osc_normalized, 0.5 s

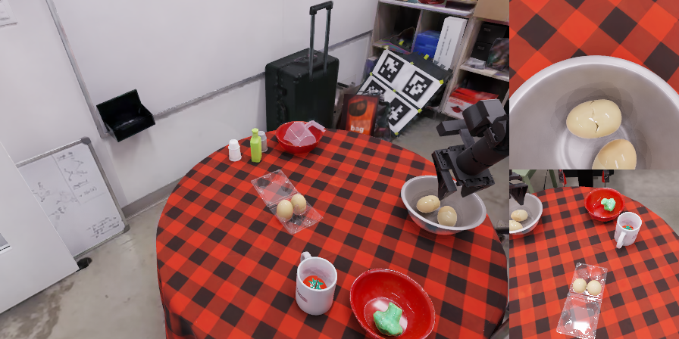R 335 -243 115, 40 -25 -88, -54 -84 -1, 58. Camera 196 496 699, 60 -50 -63, -67 -74 -5

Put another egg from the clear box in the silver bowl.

[0.277, 0.226, 0.031, -0.026, -0.110, 0.382, -0.56]
